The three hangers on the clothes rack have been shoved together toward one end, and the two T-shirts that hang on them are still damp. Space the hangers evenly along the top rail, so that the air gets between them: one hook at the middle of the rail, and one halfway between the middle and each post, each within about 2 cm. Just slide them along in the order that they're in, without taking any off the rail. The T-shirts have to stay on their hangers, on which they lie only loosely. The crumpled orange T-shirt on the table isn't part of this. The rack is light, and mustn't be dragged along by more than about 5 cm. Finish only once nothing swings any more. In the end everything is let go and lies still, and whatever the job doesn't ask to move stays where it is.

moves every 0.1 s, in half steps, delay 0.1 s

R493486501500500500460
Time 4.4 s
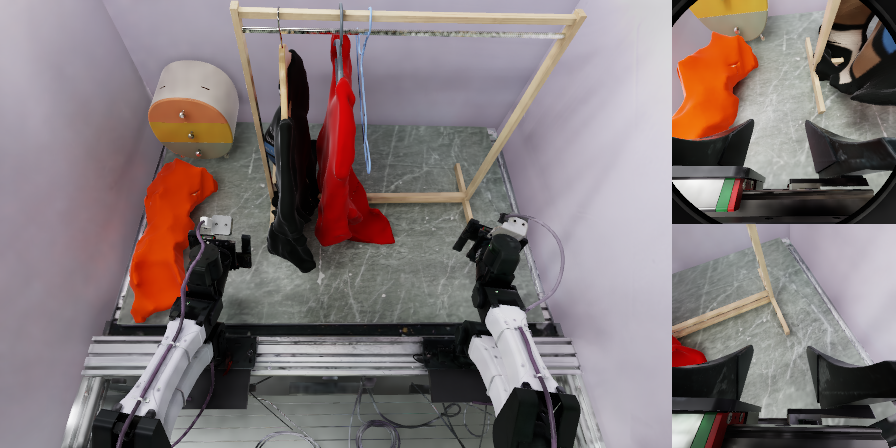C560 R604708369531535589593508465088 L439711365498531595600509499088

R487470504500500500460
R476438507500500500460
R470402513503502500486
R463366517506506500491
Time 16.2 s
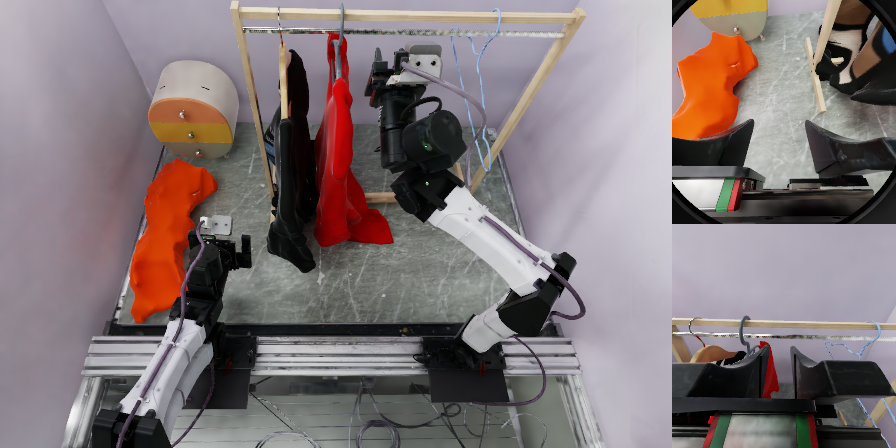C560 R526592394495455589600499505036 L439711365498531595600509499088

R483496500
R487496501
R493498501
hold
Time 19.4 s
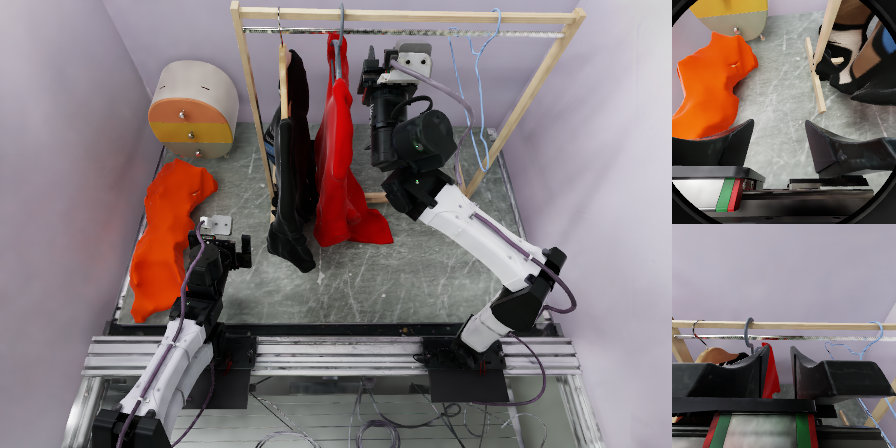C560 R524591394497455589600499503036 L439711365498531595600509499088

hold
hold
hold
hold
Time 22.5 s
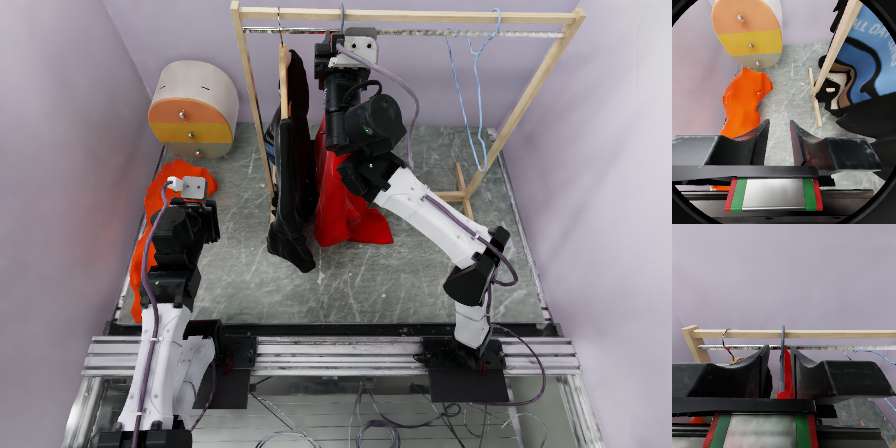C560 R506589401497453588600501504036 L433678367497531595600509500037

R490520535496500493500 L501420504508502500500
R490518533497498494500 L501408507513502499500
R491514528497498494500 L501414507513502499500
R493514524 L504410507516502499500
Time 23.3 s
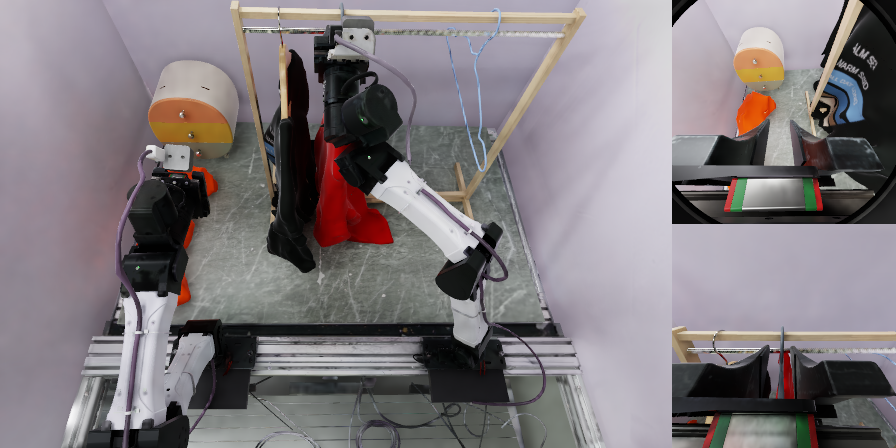C560 R506590405498454589600500503036 L433654370498520598600509500037

R494514517499498496484 L508408508516498496500
R496512516499498496488 L508394511518498496500
R494514514 L507410510517498494500
R494512508499500496480 L506410508517498494500
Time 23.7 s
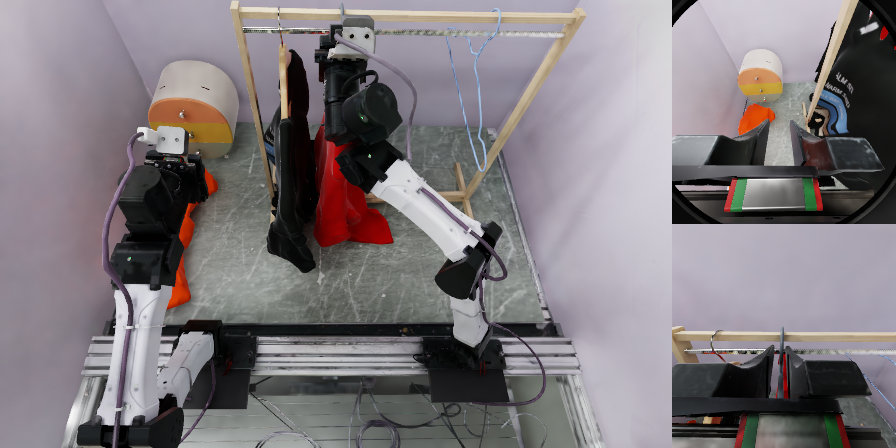C560 R506591406497454589600500503020 L435642372499513599600509500037

R496508501499500499480 L506408508517496494500
R500504497499500499488 L507392510520498494500
R499504496 L507406507518498496500
R503502494 L508410508517496494500
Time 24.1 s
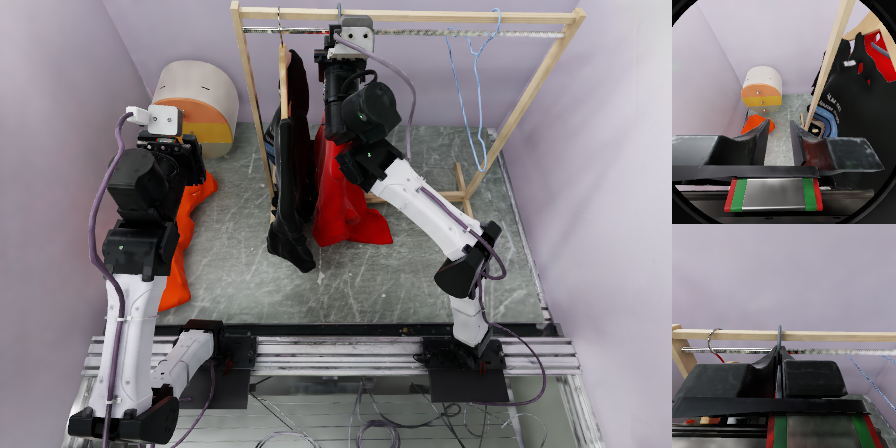C560 R506591407497454589600499504005 L436630375499506600600507500037

R506502494 L516412510517498494500
R510500493 L521396513520498494500
R510500493 L514412511517496494500
R520500494 L521416510518494496500
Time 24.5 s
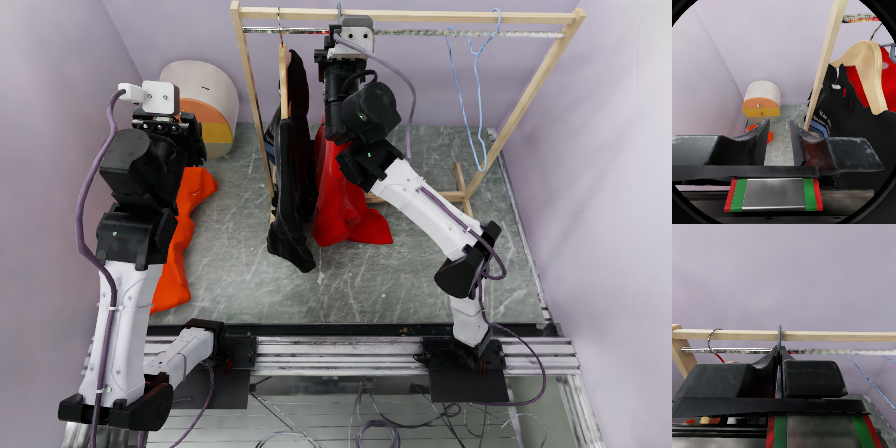C560 R506591407496454589600499504005 L439618377500499600600507500037

R530500493 L530418513520494494500
R540498492 L538406518523496494500
R541498493 L524408510523494494500
R555498493497506503496 L525408511525492494500
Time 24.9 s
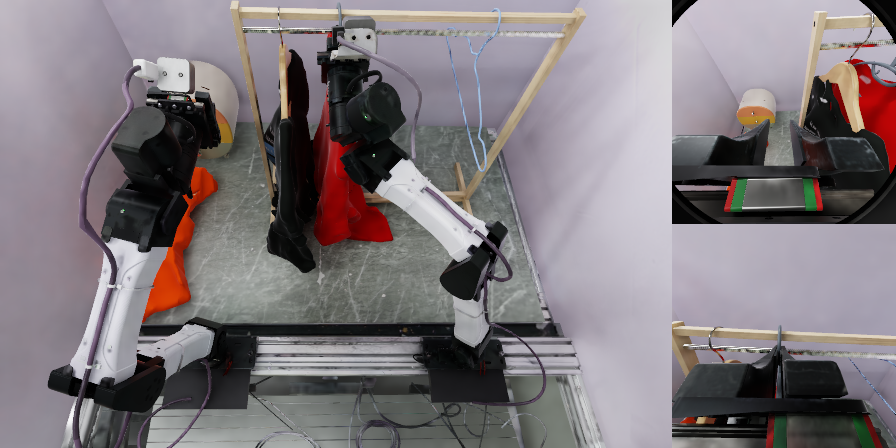C560 R506591407492453588600497507005 L447611382502496600600506499037

R568498494496508504496 L535414513527490496500
R582498494496510504496 L554412520527492496500
R579498494493512504496 L540424517524492496500
R578496493494512506496 L538430518525490494500
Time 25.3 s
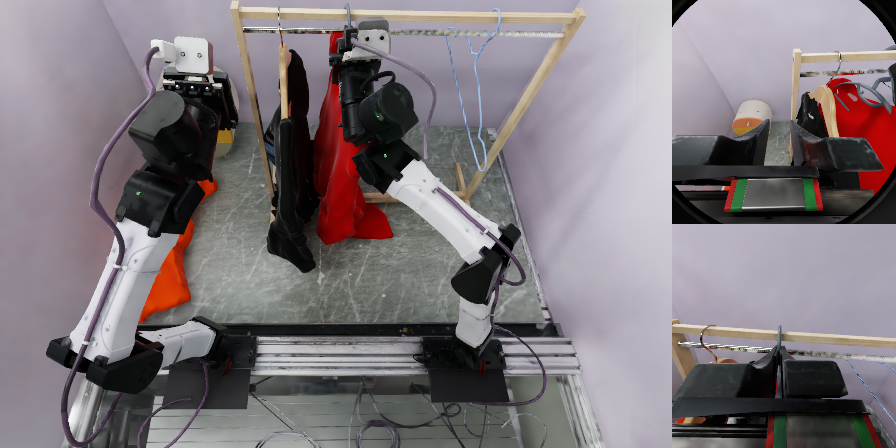C560 R511591408490452587599496509005 L456603386501488599600505499037

R575498493494510506496 L541434516525490494500
R579498492496510504496 L554428517530490493500
R572496493496510504496 L548434514527494493500
R578496493496510504496 L542444514525492494500
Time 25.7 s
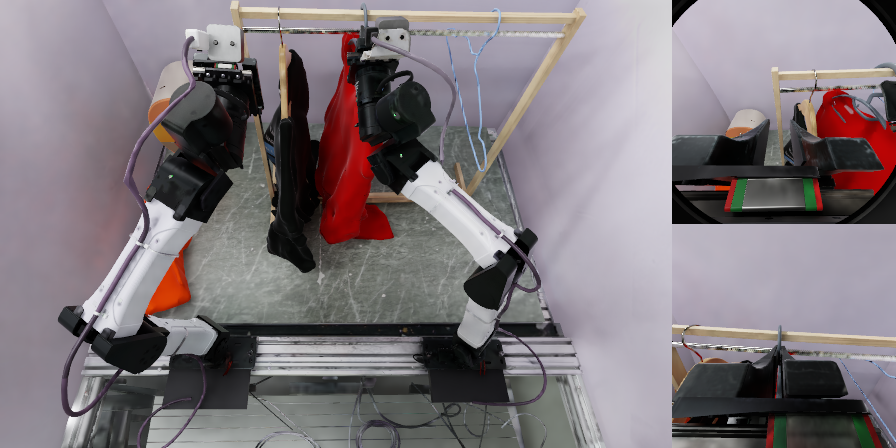C560 R518591408491453588600497509005 L466598390500480598600504501037

R576498492496508504496 L535446510524492493500
R575498490496508504496 L537444506525494492500
R568498492497508503496 L533450504521496493500
R558496490497508503496 L523454503517494494500
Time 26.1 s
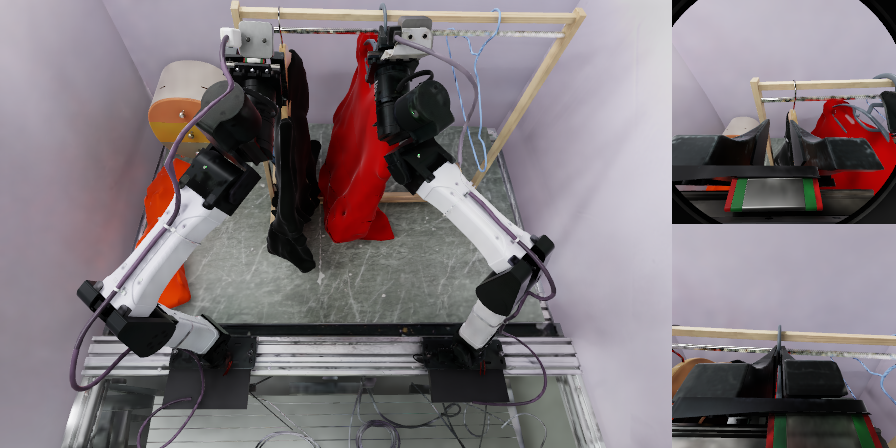C560 R526591408493454588600497507005 L475596394499474596600504502037

R548498489499506504496 L517456500514494494500
R545498489499506504496 L516456496511496494500
R545496489499506504496 L513464496508498494500
R545496492497506503496 L510468496507498496500
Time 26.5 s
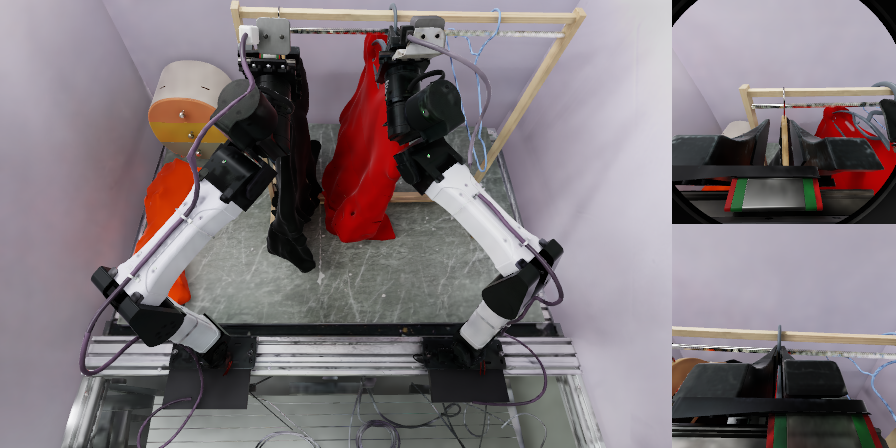C560 R529591408493454588600498507005 L479594395497470595600503504037

R541496490499506501496 L506474497507498496500
R541498490499508501496 L510474499506498497500
R541500490500508503496 L511476500
R538500490499508504496 L511474497
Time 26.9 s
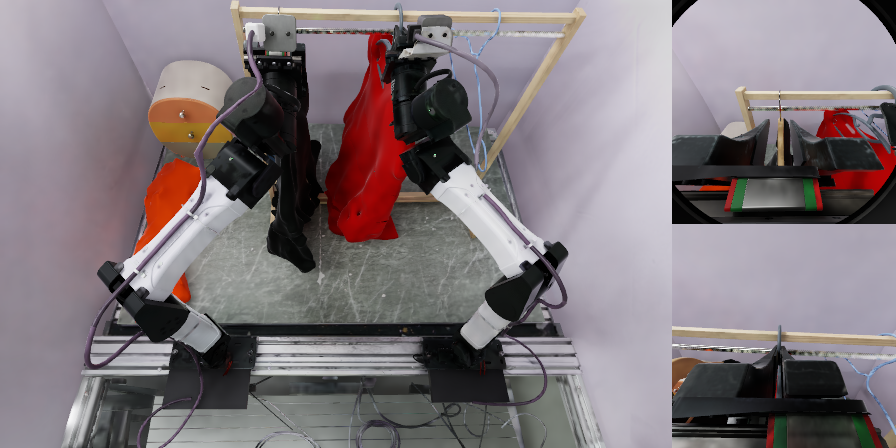C560 R532591409492454588600497507005 L481593396496469595600502505037

R535500490499508504496 L506478494
R533498490499508504496 L500478494
R531498492499508504496 L496476493506500497500
R530498490499508504496 L496476493506500497500
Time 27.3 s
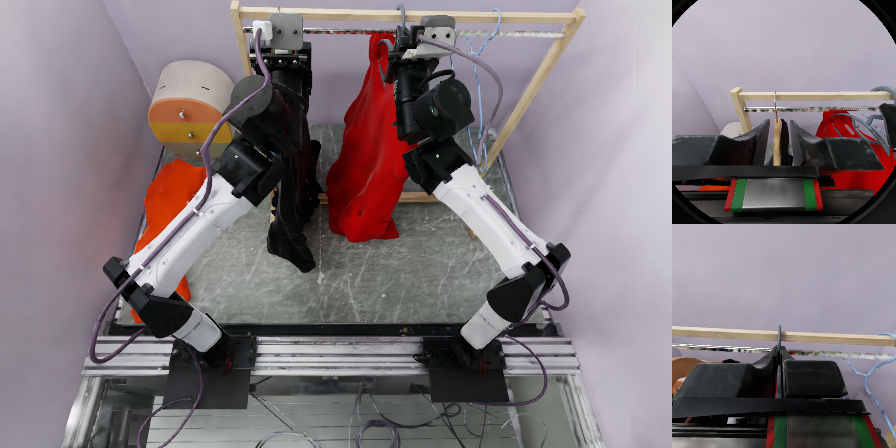C560 R532591409492454588600497508005 L483593397496470595600502505037

R530498490499510504496 L496478493
R528498492500508503496 L496478493
R521498493499508501496 L497480494
R516498493499506501496 L499488496
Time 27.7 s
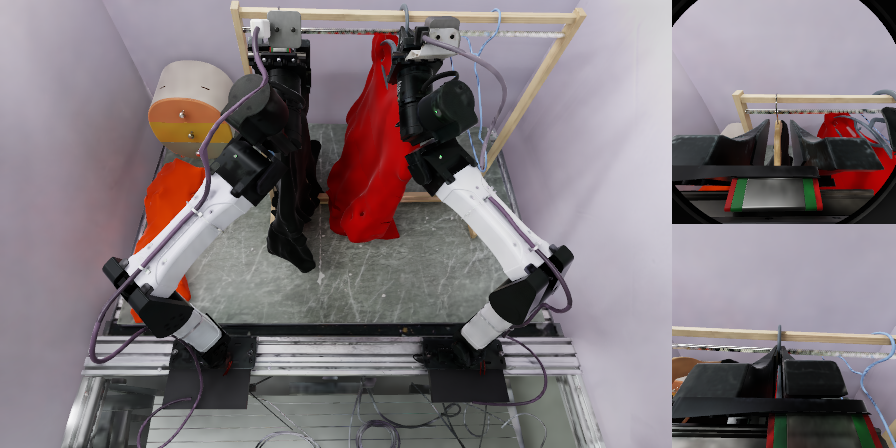C560 R534591408493454588600498507005 L482591396496468595600501505037

R511498494499506501496 L501496499
R506500497 L504504501
L504506501
L504504501
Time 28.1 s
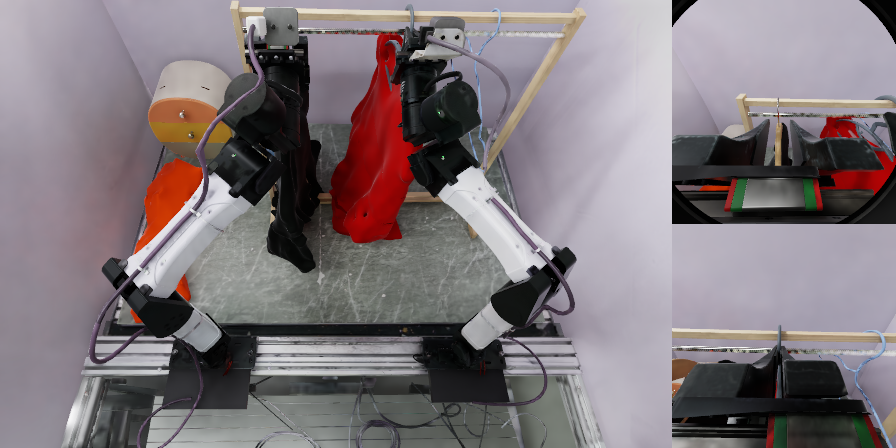C560 R536591408495454589600499505005 L482590395495467594600501505037

L503504500
L501504501
hold
hold
hold
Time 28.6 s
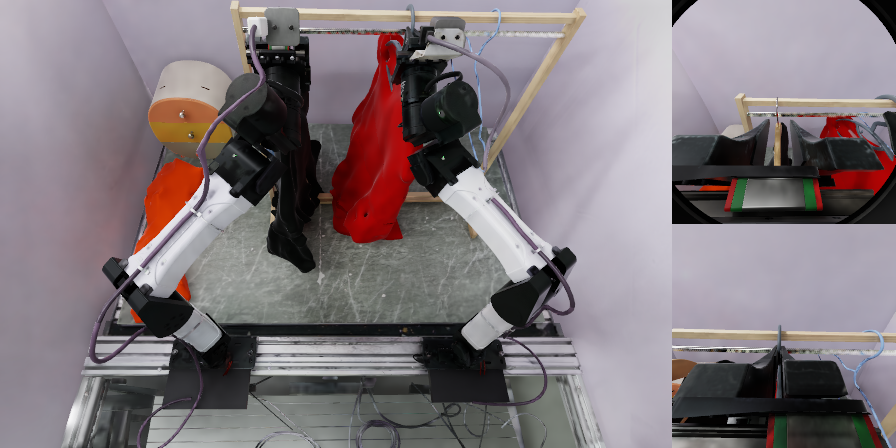C560 R536591408495454589600499504005 L482590395496467594600501505037

hold
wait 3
R500500497500500500540 L497506520
R500500494500500500540 L496508538
R499498479500498500540 L497508554
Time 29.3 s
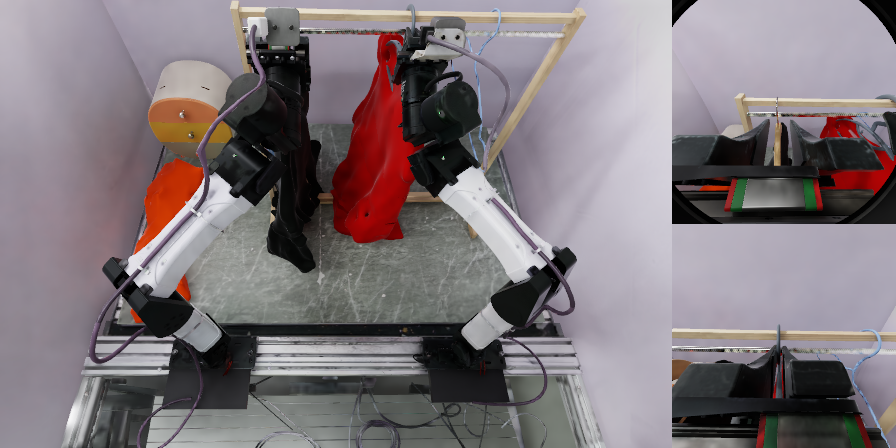C560 R538592408498455589600499502026 L482590396496467594600501505037

R492492466503494500540 L496506561
R494488438506490500540 L499500547
R499484417506490500529 L499494530501506496500
R502482417508490500507 L499488513503506494500
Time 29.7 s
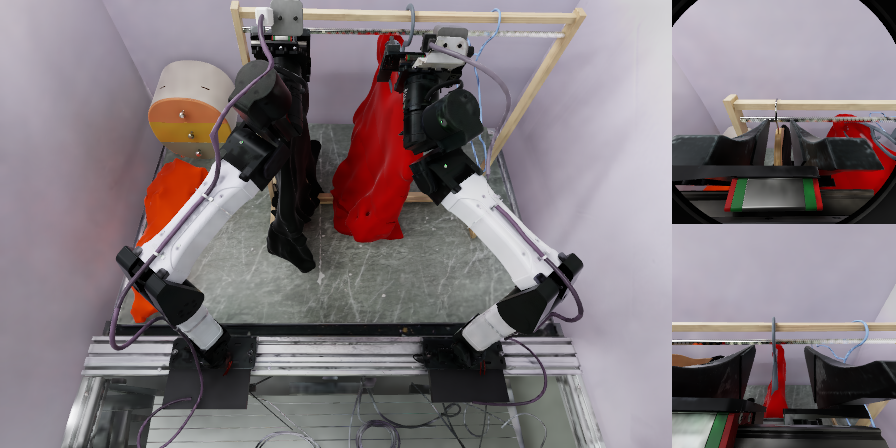C560 R539594403500458591600499499083 L482593405494469595600503507037

R520472418510492501500 L497486506503506494500
R533476425510492501500 L497486506504506496500
R526486449508492500500 L497486506504504496500
R513488465506492500500 L497486506504504496484
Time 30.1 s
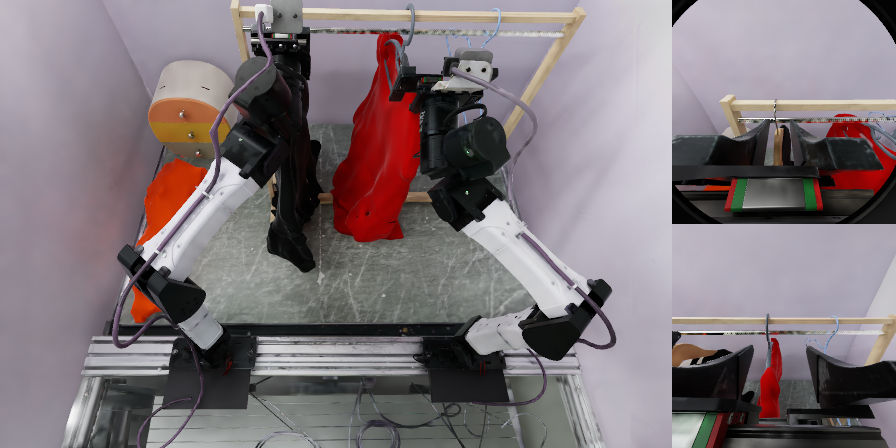C560 R545592390500456590600500499087 L482593406495469595600503506037

R500490477504490499500 L497488503504504496484
R483500494503490494500 L494488500503502494468
R475508503501488493500 L487488499503500494479
R472504506501488493500 L493486496503500494488
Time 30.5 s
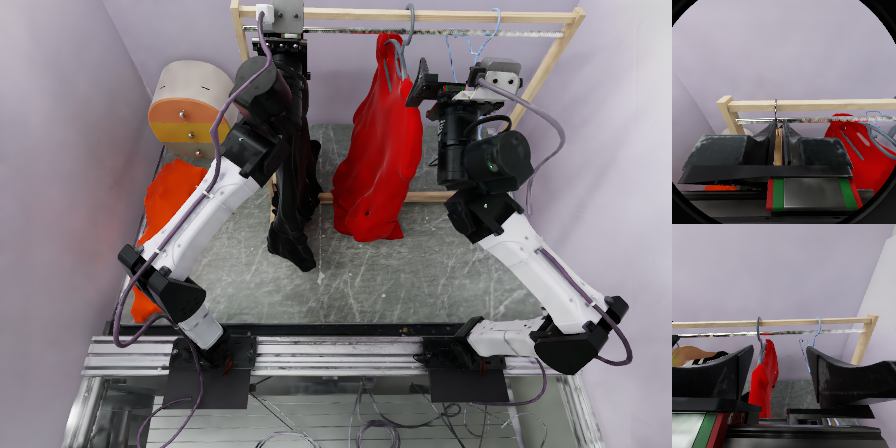C560 R550590385502455589600502498087 L483593406497469595600503504008

R470502507503488494500 L499488493
R472498506503488494500 L516486493
R473498504504488496500 L535486493
R473498504504488496500 L559486494
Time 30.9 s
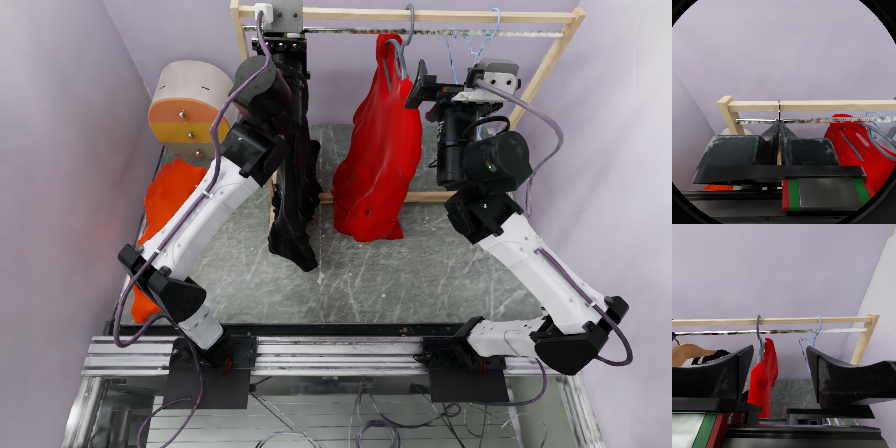C560 R550591385502455589600501499087 L483593407497469595600503504003

R476498504503490497500 L579486494
R479500504503492497500 L575486493
R486502506 L564486493
R489502506 L540486492
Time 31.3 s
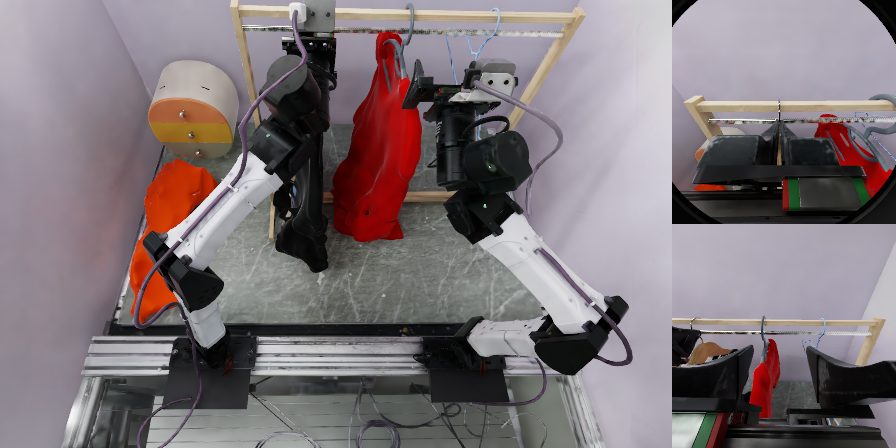C560 R548590385498454589600499502087 L495593407498469595600502503003

R494502503 L524488493
L511488492
R503498500 L504488490
R504496499 L504488490
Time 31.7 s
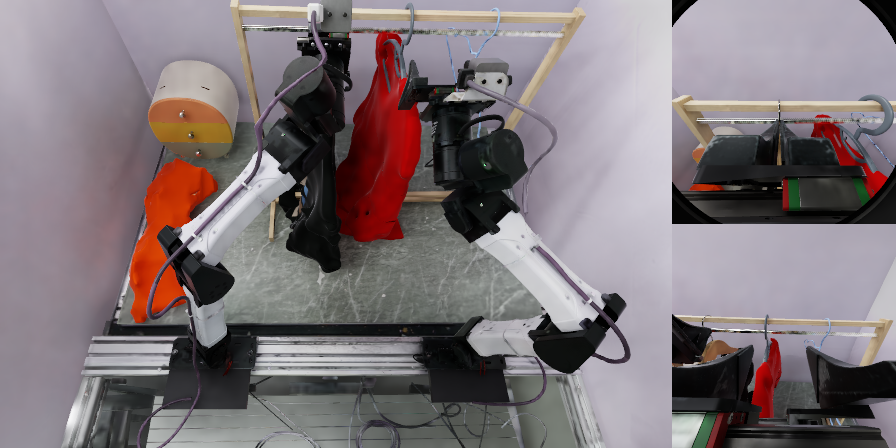C560 R546591386496454589600498504087 L499593407496469595600502505003

R504496499 L504488490
R504496499 L504488487504500499540
R504498499 L504486484504500499540
R504498499 L504488473503500497540
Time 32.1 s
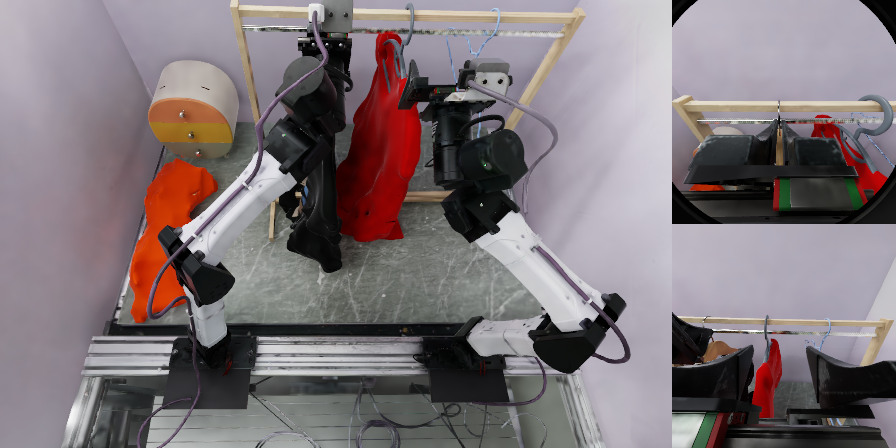C560 R546591386496454589600498504087 L499593407496468595600502504024

L499494465501500499540
L493496442500498500540
L489498426500498500530
L480490421501496499508
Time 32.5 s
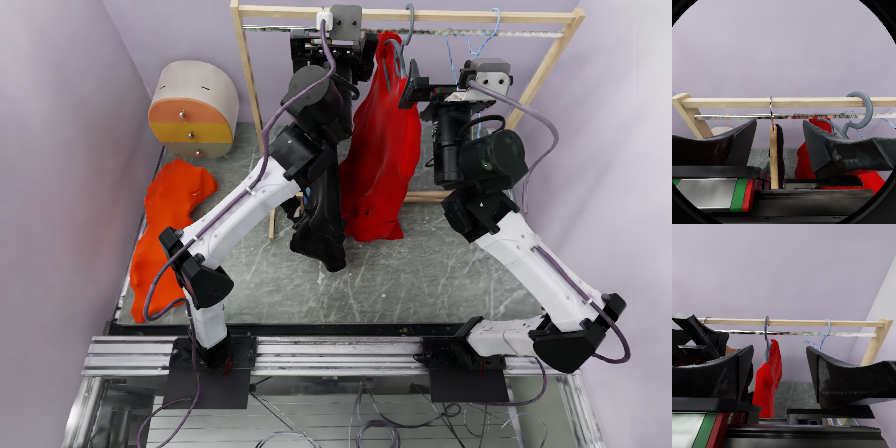C560 R547591386496454588600499504087 L503594403498468595600503503082

L473480425503494494500
L468482439503494494500
L473492453500494497500
L480502463499494501500
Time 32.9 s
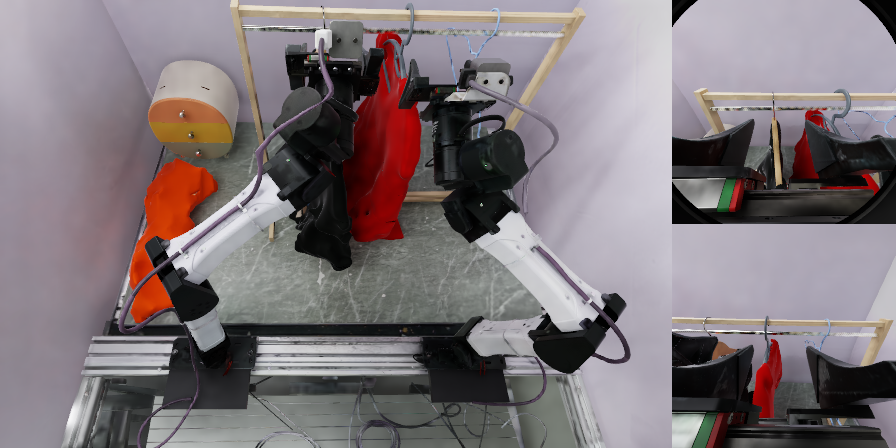C560 R547591386496454589600499504087 L503591392498466594600501502087

L483504469497494503500
L484506473497496503500
L483506475
L482502473
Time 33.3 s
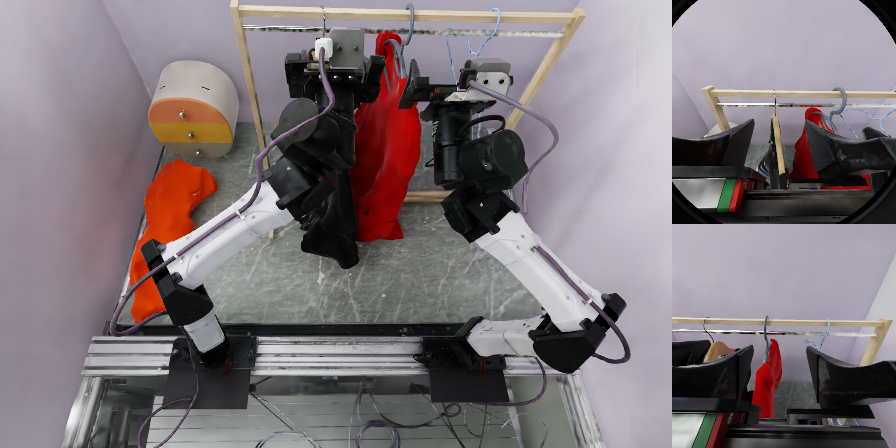C560 R547591386496454589600499503087 L503591388497467594600501503087

L482500473
L483500477
L484504484
L486506491
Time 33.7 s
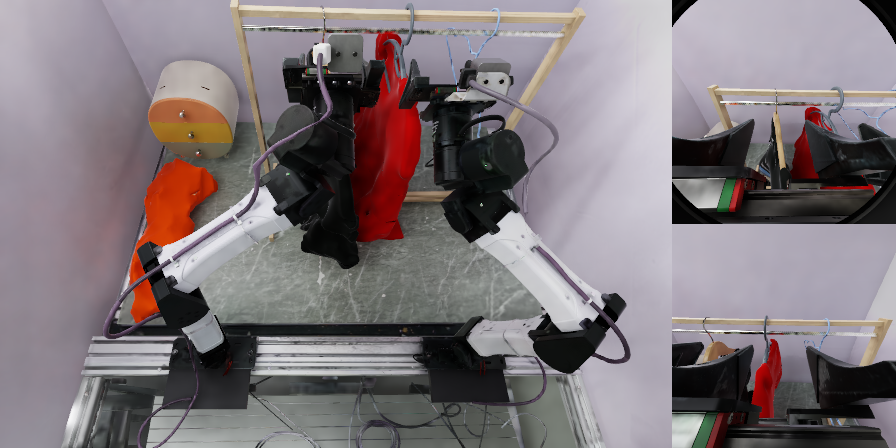C560 R547591386497454589600499503087 L502590385497466594600500503087

L487506493
L489506494
L489506494
L489506494
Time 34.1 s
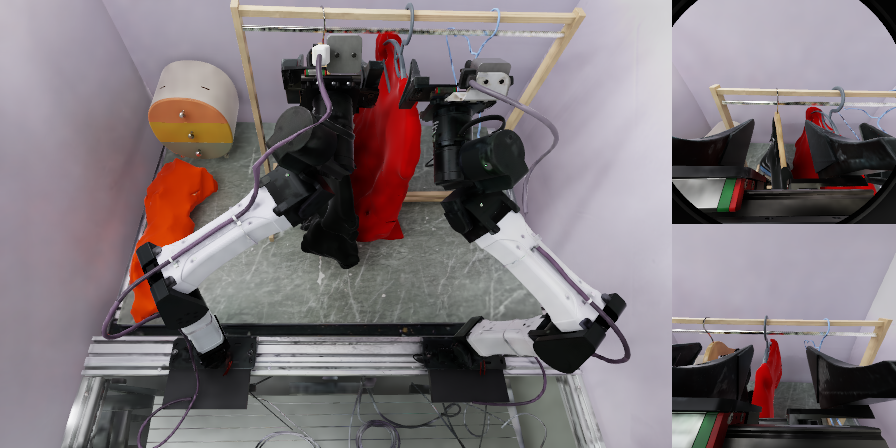C560 R547591386497454589600499503087 L502591385496466594600500504087

L492502494
L497502497
hold
L506506503
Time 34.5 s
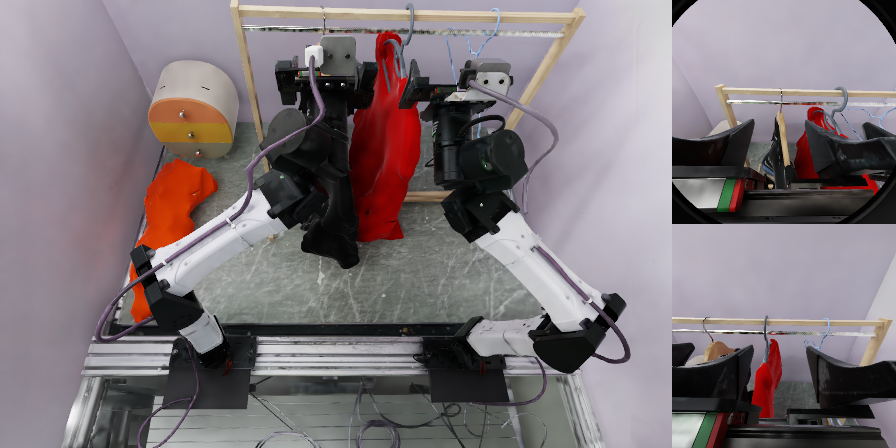C560 R547591386497454589600499503087 L500590384496467594600500504087

L507506504
L507506504
L506506503
L506506503
L504504504
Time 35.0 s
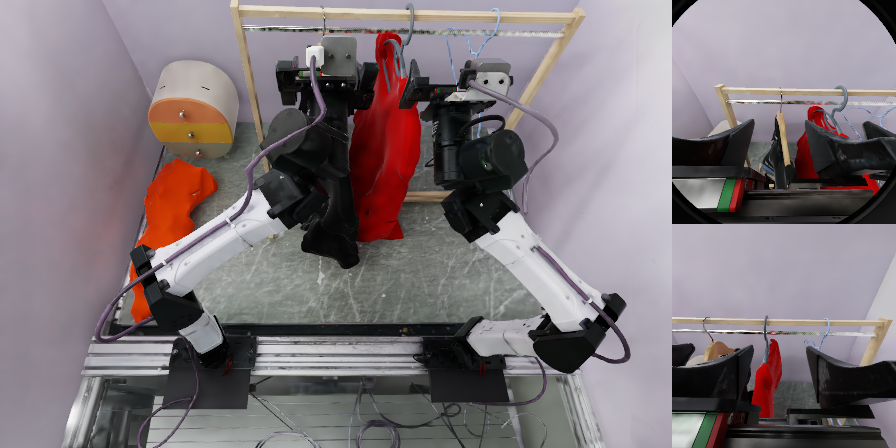C560 R547591386497454589600499503087 L500591384496467594600501504087

L504504504
L504504504
L503502503
L503502503
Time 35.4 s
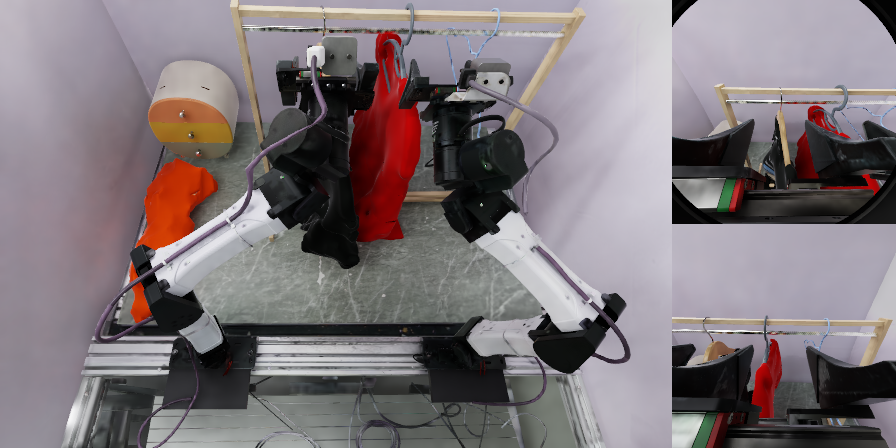C560 R547591386497454589600499503087 L500591384496467594600501504087

L503502503
L503502503
L503502503
L503502503
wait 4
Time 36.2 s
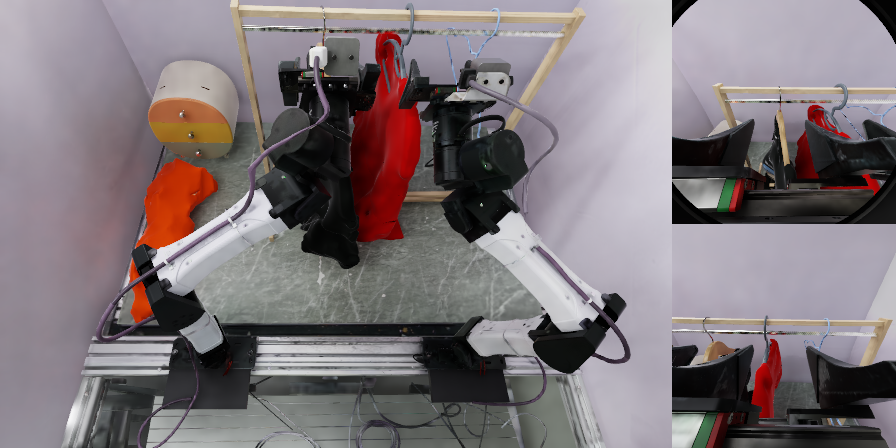C560 R547591386497454589600499503087 L501591384496467594600502504087

hold
hold
hold
hold
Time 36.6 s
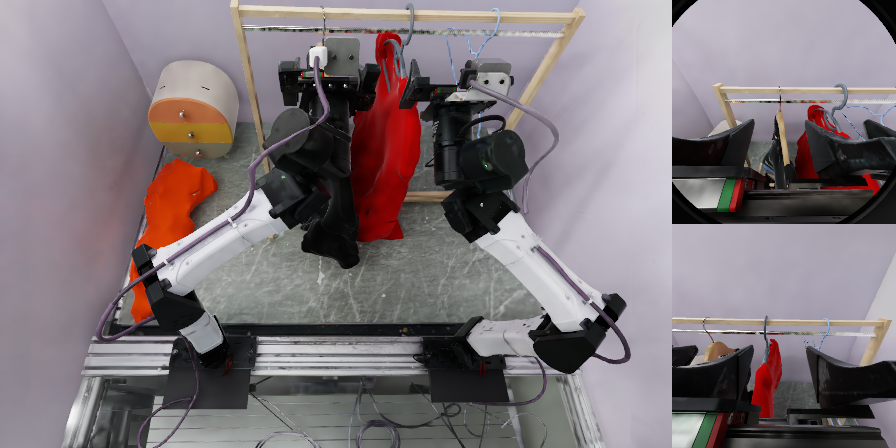C560 R547591386497454589600499503087 L501591384496467594600502504087

done
